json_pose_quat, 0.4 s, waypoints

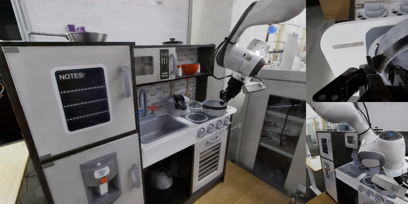R 612 -427 54, 45 -6 -89, 15 99 0, 24. Camera 165 344 331, 80 -52 -31, -56 -83 -4
{"arm": {"position": [0.612, -0.427, 0.054], "rotation": [0.231, 0.076, 0.970, -0.016], "gripper": 0.024}}

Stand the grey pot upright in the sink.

{"arm": {"position": [0.602, -0.403, 0.144], "rotation": [0.232, 0.076, 0.970, -0.017], "gripper": 0.000}}
